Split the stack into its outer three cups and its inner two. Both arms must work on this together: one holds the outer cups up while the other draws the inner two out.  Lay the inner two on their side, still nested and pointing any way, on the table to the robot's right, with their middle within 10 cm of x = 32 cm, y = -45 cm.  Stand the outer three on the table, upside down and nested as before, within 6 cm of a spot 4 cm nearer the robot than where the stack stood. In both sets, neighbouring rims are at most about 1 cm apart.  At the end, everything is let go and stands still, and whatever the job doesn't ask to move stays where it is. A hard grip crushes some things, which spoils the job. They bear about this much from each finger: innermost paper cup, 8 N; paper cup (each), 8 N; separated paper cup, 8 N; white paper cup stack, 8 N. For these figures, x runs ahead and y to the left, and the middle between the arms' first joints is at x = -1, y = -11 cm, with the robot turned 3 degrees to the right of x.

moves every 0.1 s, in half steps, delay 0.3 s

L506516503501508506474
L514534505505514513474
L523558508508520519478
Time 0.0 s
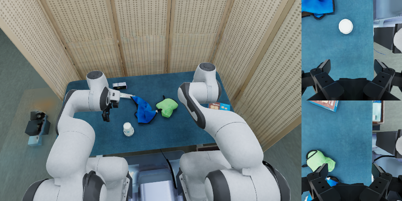C555 R558719389499600501505501400085e565635270 L434722377498600496502496400085e441635262

L525566509510524521488
L525568511510526523500
L527568513510526523500
L527568513510526523500
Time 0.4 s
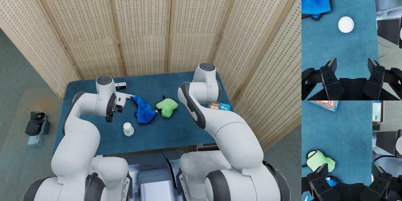C555 R558719389499600501505501400085e565635270 L437730378487599501490500401060e441635262

L527568513510526523500
L525566511510526523500
L525566513510526523500
L523566512510526523500
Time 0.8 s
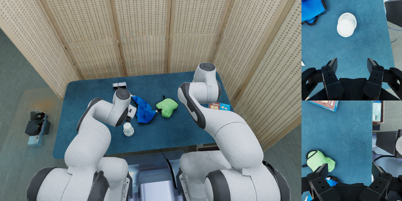C555 R558719389499600501505501400085e565635270 L443744380472595512469503405059e444633267

L525568513510526523500
L521556512510520519500
L519544512509516515500
L511528511505512511500
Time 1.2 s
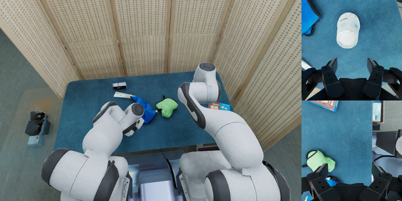C555 R558719389499600501505501400085e565635270 L448758382460588525450502414059e451630277

L509522507503508506500e500496542
L504510504e491496525
L502502502
hold
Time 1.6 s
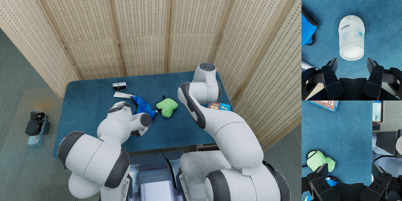C555 R558719389499600501505501400085e565635270 L451766384454582534440500420059e457630288

hold
hold
hold
L498506498500498500500
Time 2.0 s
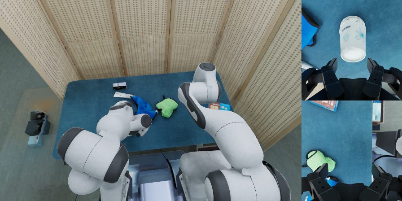C555 R558719389499600501505501400085e565635270 L452767384454582535439500420059e456629291

L498512498500496500500
L500516500
L502516502
L500514504
L500512502
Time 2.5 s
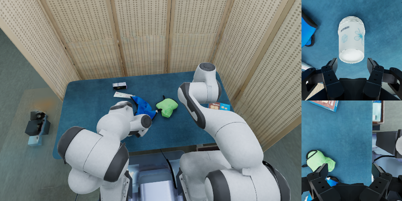C555 R558719389499600501505501400085e565635270 L451768383454582534441500419059e456629292

L502512502
L502514502
L502512500
L502512502
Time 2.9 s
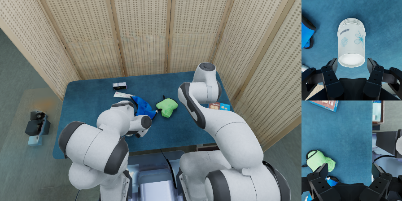C555 R558719389499600501505501400085e565635270 L451770384454582534441500419059e455629297

L502514502e483498532
L502514502
L502514502
L502512504
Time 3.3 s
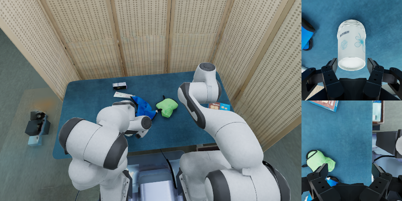C555 R558719389499600501505501400085e565635270 L451772383453582534441500419059e454629300

L502512500
L502514502
L502512504
L502512502
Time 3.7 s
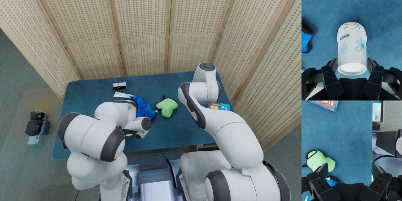C555 R558719389499600501505501400085e565635270 L451775383453582534441500419059e451628306

L502508502
L502506502
L502508500
L502508502
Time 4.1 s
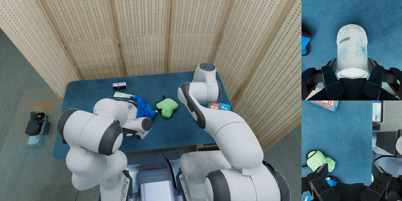C555 R558719389499600501505501400085e565635270 L451777384453582534441500419059e449629310

L502508502
L502508500
L502508500
L502508500
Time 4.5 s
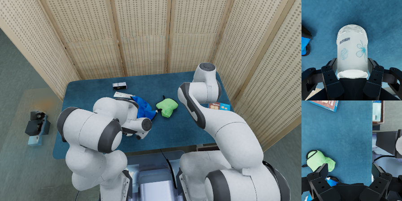C555 R558719389499600501505501400085e565635270 L451778384453582534441500419059e448629312

L502510500
L504510500
L504510500
L504510500
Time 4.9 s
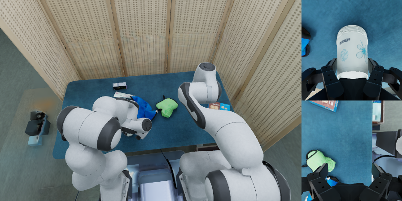C555 R558719389499600501505501400085e565635270 L451779384453581534441500419059e448629313

L500500500500500500500
hold
hold
hold
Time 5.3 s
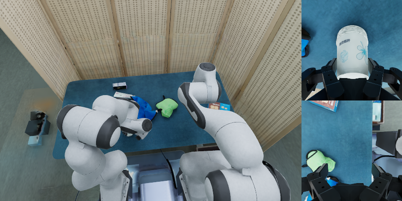C555 R558719389499600501505501400085e565635270 L451779384453581534441500419059e447629315

hold
L493498505489500487500
L485492511480500474500
L476490518475500465500
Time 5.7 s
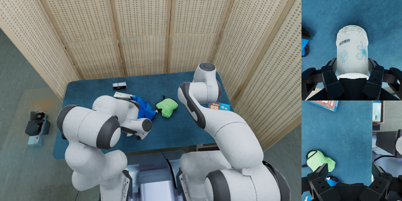C555 R558719389499600501505501400085e565635270 L451779384452581534441499419059e447629314

L475494514477500468500
L483500510477500468500
L483498512477500470500
L483500514475502467500
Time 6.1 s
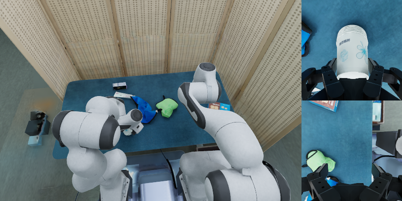C555 R558719389499600501505501400085e565635270 L448778386468592523441500419059e446628311

L484502515473502465500
R480500500496504496500 L480506516472500461500
R462502500495508493500 L478508518472500459500
R434502499491514487500 L482510518472502459500
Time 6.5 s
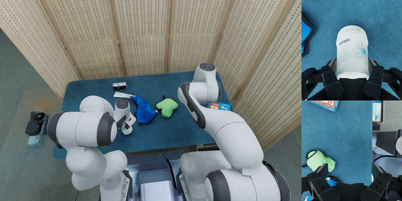C555 R558719389499600501505501400085e565635270 L444777389487599509441500419059e442629312

R426502501489518487500 L484512517474502461500
R420502500487516485500 L486514515475500467500
R421500502487516487500 L487516513477500468500
R424500500489518485500 L487518513477502468500
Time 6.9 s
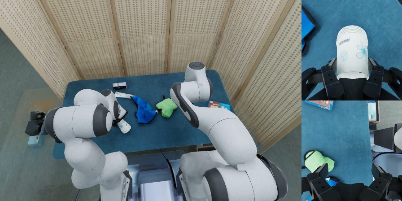C555 R549719389506600497497497400085e563633274 L439779392513599491441500419059e436631320

R422500500489518485500 L487520513477500468500
R422502500489516485500 L489522513475500467500
R423502502487516487500 L489522511475502467500
R423500502487518487500 L489522511477502470500
